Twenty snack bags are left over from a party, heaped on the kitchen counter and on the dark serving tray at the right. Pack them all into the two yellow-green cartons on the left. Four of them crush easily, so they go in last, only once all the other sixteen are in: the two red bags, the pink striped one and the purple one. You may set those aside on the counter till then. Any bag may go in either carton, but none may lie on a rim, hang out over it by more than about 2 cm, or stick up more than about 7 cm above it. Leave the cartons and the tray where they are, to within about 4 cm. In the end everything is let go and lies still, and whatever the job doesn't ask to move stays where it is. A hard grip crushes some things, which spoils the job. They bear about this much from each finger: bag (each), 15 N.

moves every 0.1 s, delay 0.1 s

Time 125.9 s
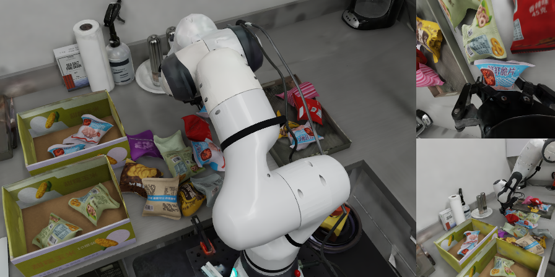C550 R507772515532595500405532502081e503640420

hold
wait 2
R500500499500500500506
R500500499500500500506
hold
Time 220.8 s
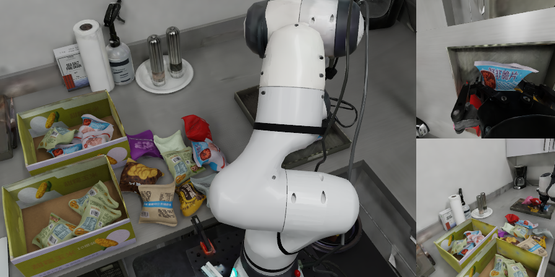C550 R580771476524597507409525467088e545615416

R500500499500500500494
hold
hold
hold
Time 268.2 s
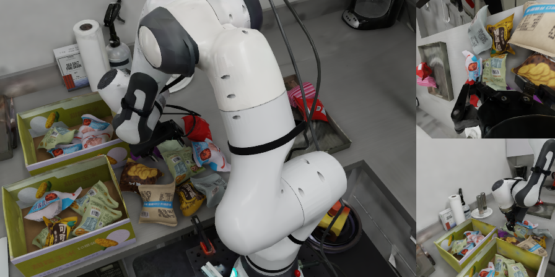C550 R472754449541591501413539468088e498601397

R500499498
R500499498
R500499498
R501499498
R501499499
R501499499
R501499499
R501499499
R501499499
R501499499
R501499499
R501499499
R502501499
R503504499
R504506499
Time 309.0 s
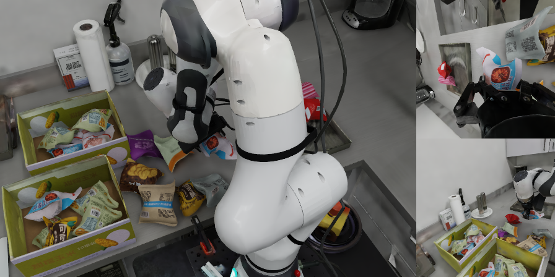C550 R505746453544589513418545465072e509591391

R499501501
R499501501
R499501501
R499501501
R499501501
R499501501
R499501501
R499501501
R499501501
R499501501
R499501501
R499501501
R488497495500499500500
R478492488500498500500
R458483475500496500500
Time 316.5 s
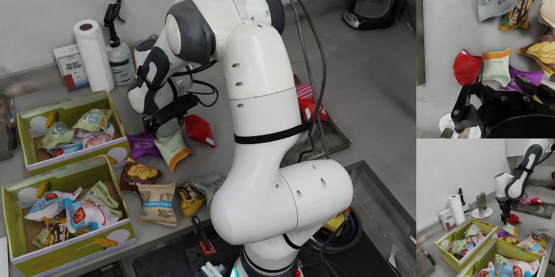C550 R469756472510599495418505443087e509607408

R498498498
R499498498
R499498498
R500499498
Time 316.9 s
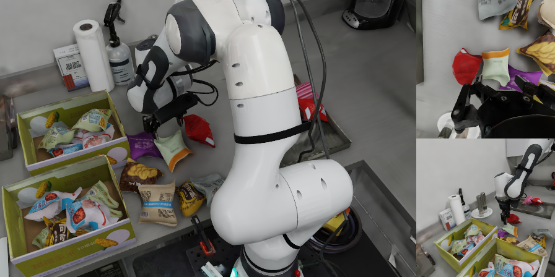C550 R468756472509599494419504442087e509607408

R501499499
R501499499
R501499499
R501499499
R501499499
R501499499
R501499499
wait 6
R501502500
R501505500
R502508500
R502511499
R502514499501500501500
R502517499
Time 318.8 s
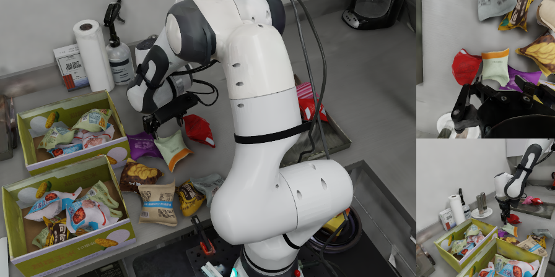C550 R468756471509599493418503442087e509607408

R502518500
R502519501
R501519502503499501500
R501518503503499501500
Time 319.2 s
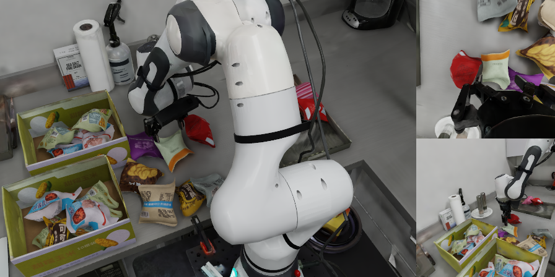C550 R469758470509599492418503442087e509608409

R501518504503499501500
R501518504503499501500
R501519505503499501500
R501519505503499501500
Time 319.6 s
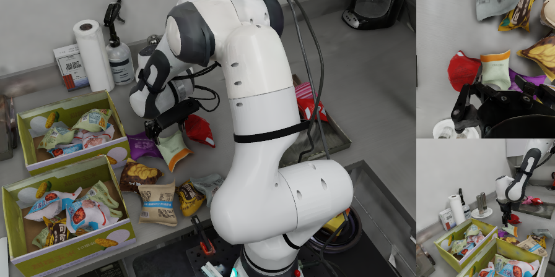C550 R469761470508599492418502443087e509610410

R501520505503499500500
R501520506503499500500
R500520506503499500500
R500521507504499500500
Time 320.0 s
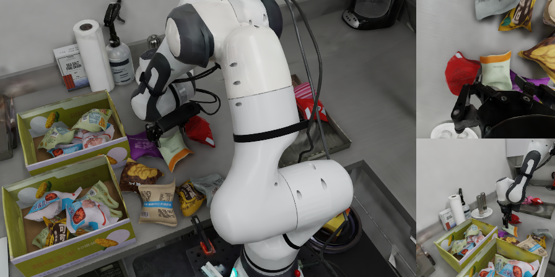C550 R470763469508599491418502443087e508611411

R500521507504498500500
R500521507504498500500
R500521507504498500500
R499520508503499500500
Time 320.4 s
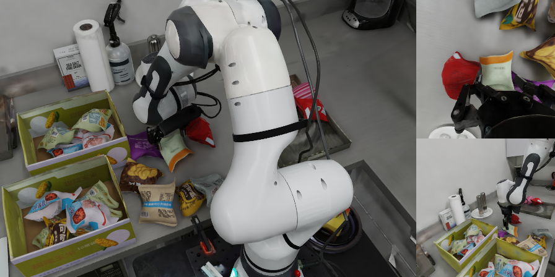C550 R470766469508599492418501443087e508613412

R500520508503499500500
R500521508504499500500
R500521507504499500500
R500520506504498500500
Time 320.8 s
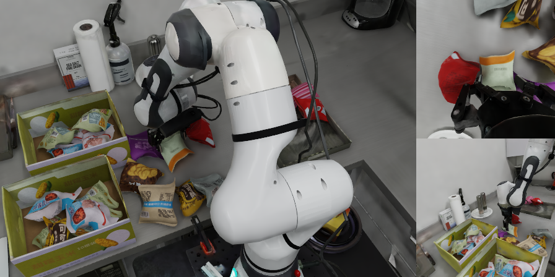C550 R470769469507599491418501443087e508615413

R499518506504498499500
R498516506503498499500
R497515506503498500500
R497514506503498500500
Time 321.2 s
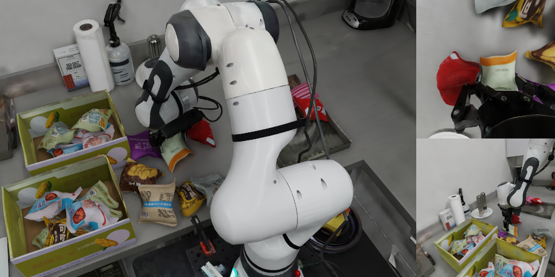C550 R471770469507599492418501443087e508616413

R497514506503498500500
R497514506503498500500
R500500500500500500500
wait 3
R498499498
R495499496
R493498495
R491497493
R491497493
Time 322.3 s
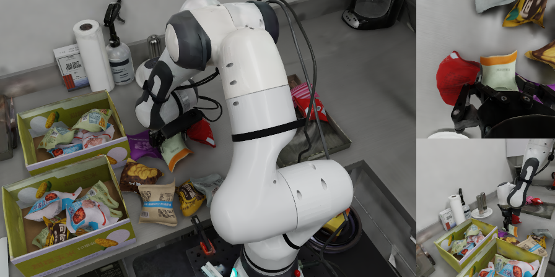C550 R471771469508599492418502442087e508616413

R492500493
R493504494
R494507494
R495509494
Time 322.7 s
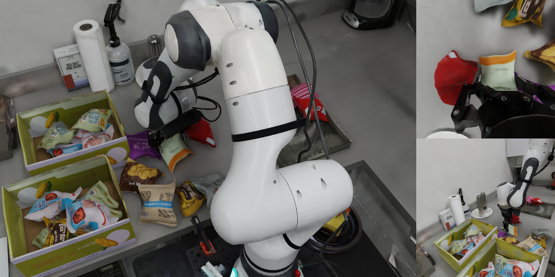C550 R470771469507599492419501442087e508616413

R496512494
R496513494
R496513494
R495513494
R500500500
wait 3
R499490500
R498480501
R498469501503493503463
R497461500505486506463
R500464493505483507466
R504471489506483507476
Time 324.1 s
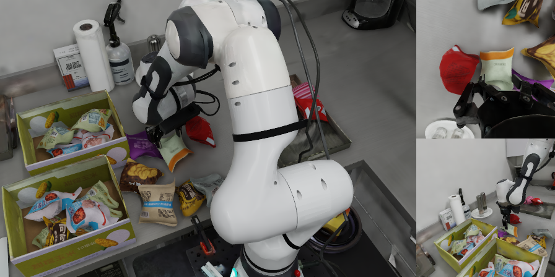C550 R468764471505600495422501437070e509613412

R507482488505488505485
R507490489503492503495
R505494492502495502500
R503495495501496502500
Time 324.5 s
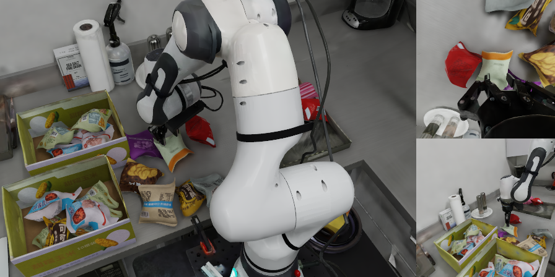C550 R469760469501600499429500429050e512608409

R502495496501497501500
R502495497502498501500
R502495497
R502496497
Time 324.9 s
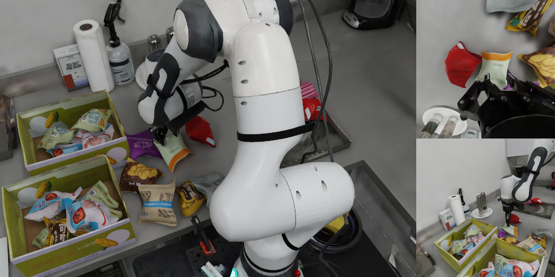C550 R469759468500600499431500428050e513607409

R502497498
hold
hold
hold
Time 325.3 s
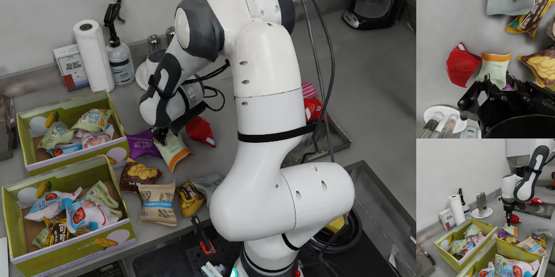C550 R469758468500600500431500427050e513606408

R499502501
R499502501
R499502501
R499502501
R499502501
R499502501
R499502501
R499502501
R499502501
R499502501
R499502501
R499502501
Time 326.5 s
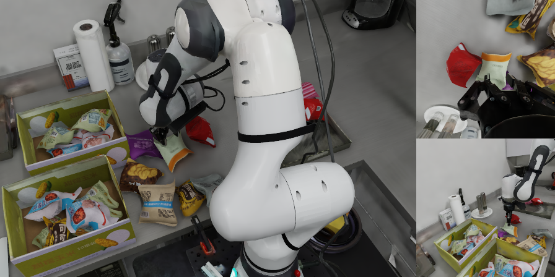C550 R469758468500600500431500428050e513606408

R499502501
R499504502
R499507502
R499509502
R500511502
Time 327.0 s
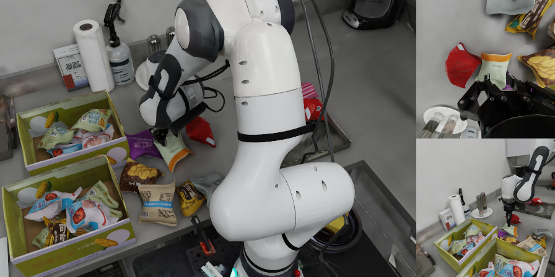C550 R469759467500600500431500428050e513606409

R500511502
R501511503
R500511503
R500510503
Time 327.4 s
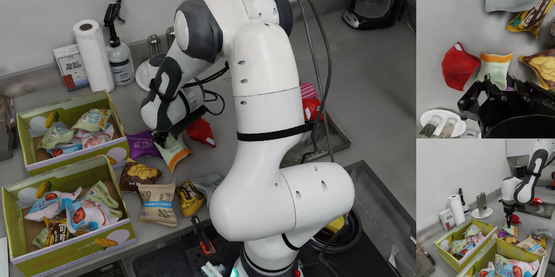C550 R469762467500600500431499428050e513608410

R500510503
R500510503
R500511504500499499500
R500511504
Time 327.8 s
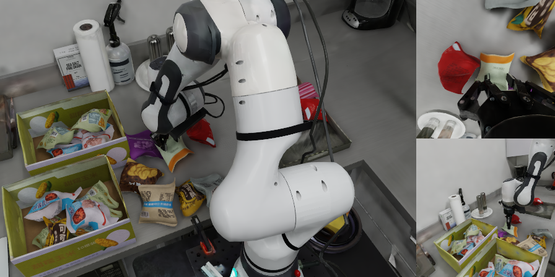C550 R469765467499600500431499428050e512610411

R501512503
R500500500500500500500
R500500500
hold
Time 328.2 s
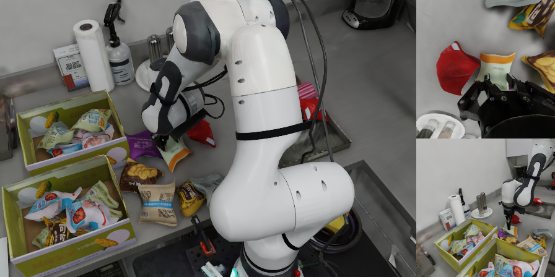C550 R469766468499600499431499428050e512611412

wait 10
R500501500
hold
R503501493
R506501486
R510501475
R514501467
R514500465
R516500462498500498500
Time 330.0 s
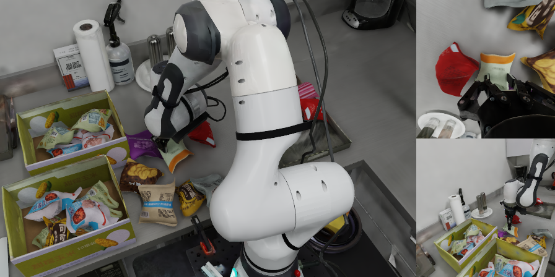C550 R469766466497600502431499428050e512611411

R517500463497500497500
R517500466498500497500
R516500469498500497500
R514500473498500497500
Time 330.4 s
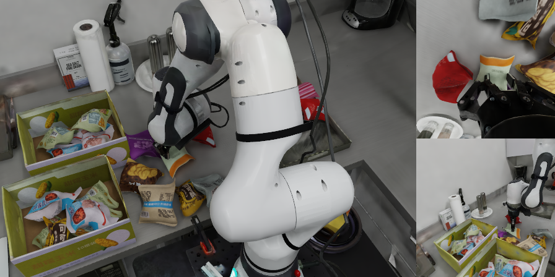C550 R471766460497600501431499428050e512608410

R514499475498500498500
R514499476498500498500
R514500477498500498500
R514500477498500497500
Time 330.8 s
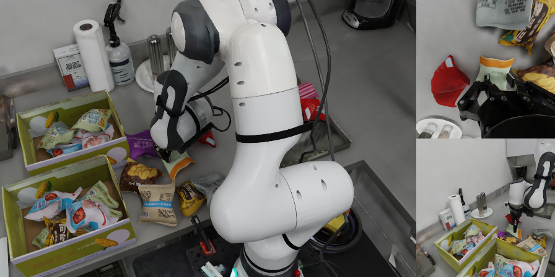C550 R472766456497600501431499428050e511607409

R513500479498500497500
R512500482498500497500
R511499484498500497500
R510499485
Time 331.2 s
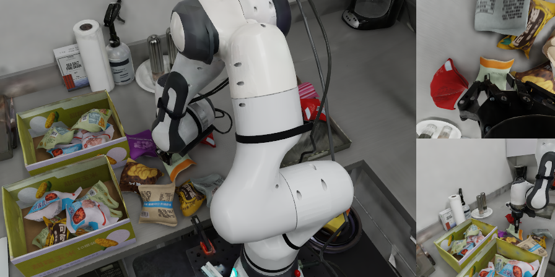C550 R473767454497600501431499427050e511607408

R510499486
R500500500500500500500
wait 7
R500491500500500500537
R500481500500500500537
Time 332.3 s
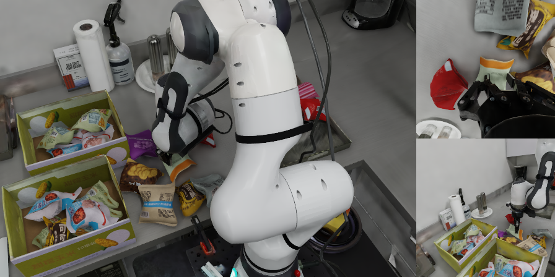C550 R473767454497600501431499427051e511606408

R500464500500500500535
R502449499500500500525
R505446496499500499517
R509448492498499498508
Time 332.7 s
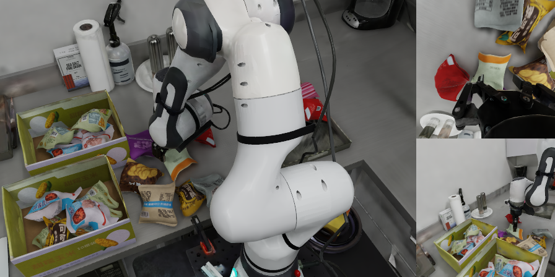C550 R471760456496600503430499428084e513603406

R511463489498498498500
R511476488498498498500
R511487488497498498500
R510492489497498498500
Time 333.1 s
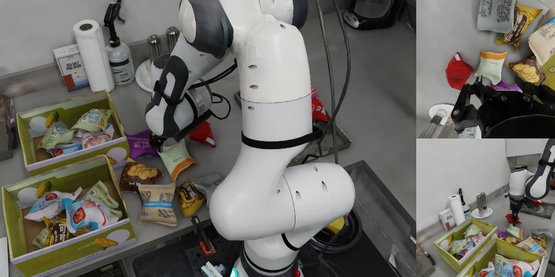C550 R471751456496600503430500429087e516596401

R509493491497498498500
R508492492498498498500
R507492494
R505493496
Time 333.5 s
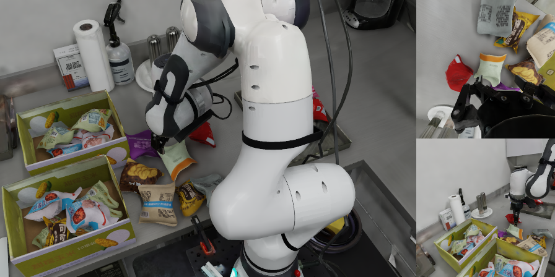C550 R472751454497600501431499428087e517596400

R502495498
R501498499
hold
hold
